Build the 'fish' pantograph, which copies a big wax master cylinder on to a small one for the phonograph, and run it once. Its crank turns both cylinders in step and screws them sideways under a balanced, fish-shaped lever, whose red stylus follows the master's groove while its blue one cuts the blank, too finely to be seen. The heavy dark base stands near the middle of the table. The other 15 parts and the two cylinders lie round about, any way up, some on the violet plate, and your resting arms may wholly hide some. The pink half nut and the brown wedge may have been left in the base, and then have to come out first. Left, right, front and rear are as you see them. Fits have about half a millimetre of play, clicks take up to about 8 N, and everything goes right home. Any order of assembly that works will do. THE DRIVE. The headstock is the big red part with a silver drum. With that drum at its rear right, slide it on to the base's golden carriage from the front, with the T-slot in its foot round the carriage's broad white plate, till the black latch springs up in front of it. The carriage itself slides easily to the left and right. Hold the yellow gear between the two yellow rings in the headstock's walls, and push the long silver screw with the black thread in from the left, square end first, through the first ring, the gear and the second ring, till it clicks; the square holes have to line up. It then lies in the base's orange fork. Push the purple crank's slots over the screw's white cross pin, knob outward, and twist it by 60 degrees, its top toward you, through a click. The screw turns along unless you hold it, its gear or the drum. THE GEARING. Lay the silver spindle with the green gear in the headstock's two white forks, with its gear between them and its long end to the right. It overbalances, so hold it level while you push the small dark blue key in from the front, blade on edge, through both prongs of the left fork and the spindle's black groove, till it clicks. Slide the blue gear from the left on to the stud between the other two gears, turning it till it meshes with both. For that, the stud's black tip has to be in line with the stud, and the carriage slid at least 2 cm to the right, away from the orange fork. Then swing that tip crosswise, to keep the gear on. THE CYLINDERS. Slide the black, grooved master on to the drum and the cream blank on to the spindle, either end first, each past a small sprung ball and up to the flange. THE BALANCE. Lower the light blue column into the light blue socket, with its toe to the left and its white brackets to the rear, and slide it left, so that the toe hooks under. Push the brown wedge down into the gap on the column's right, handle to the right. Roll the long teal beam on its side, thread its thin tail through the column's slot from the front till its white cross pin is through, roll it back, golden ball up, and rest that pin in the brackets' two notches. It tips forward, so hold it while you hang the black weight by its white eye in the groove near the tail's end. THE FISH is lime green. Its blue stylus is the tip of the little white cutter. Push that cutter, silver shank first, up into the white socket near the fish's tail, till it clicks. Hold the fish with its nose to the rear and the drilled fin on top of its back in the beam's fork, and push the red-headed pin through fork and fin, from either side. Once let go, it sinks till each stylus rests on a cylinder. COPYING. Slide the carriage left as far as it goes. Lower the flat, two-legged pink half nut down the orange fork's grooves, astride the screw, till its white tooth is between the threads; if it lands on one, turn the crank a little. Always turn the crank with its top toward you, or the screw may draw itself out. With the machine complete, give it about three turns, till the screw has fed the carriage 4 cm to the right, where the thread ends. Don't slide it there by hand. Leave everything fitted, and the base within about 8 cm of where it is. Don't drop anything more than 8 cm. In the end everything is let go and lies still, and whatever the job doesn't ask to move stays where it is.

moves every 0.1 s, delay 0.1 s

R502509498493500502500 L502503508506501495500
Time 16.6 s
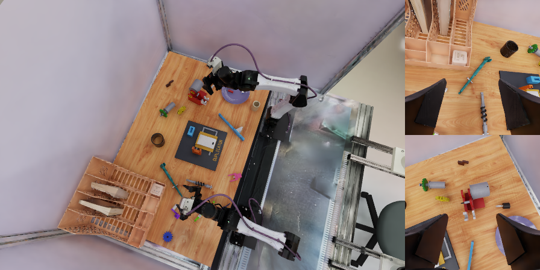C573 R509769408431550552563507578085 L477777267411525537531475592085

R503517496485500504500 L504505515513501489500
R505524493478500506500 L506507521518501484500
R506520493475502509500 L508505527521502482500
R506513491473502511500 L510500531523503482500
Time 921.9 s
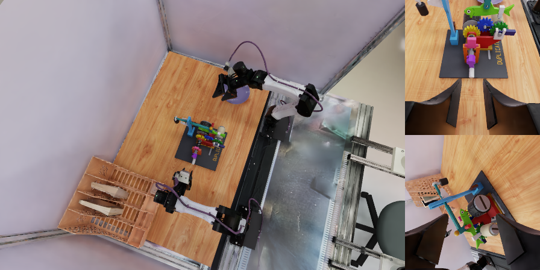C573 R521788394419558496557580519084 L486793299531523592595498469032

hold
hold
hold
hold
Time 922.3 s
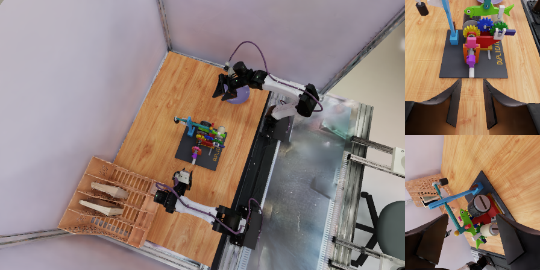C573 R521788394419558496557580519084 L486793299531523592595498469032

hold
hold
hold
hold
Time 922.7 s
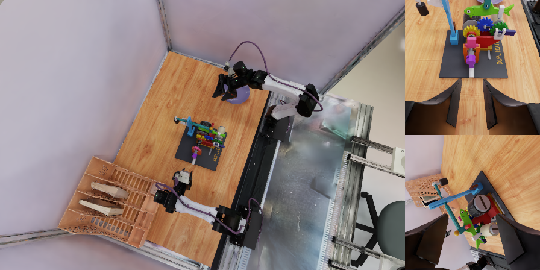C573 R521788394419558496557580519084 L486793299531523592595498469032

done
